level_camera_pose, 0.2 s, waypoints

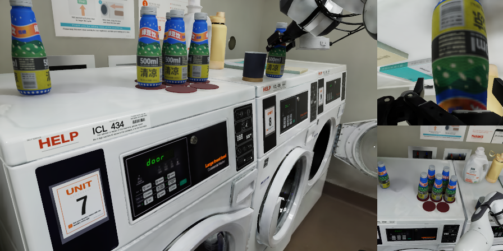R 361 36 1082, -26 61 75, -94 2 -34, 85. Camera 145, 2 33 94, 100 -5 0
R590509520474561575406502466085

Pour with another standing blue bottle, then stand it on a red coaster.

R590509521474560576406501467085
